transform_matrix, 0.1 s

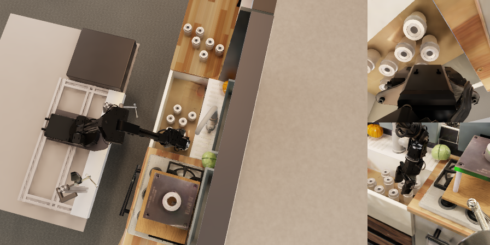R 299 76 -13, -32 21 -92, -58 -81 2, 47. Camera 399 -114 1241, -5 20 -98, 97 24 0
matrix: 0.744 -0.584 -0.324 0.299 -0.546 -0.811 0.209 0.076 -0.385 0.021 -0.923 -0.013; gripper: 0.047

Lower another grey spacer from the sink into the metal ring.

matrix: 0.744 -0.583 -0.327 0.293 -0.547 -0.812 0.202 0.088 -0.383 0.029 -0.923 -0.018; gripper: 0.048
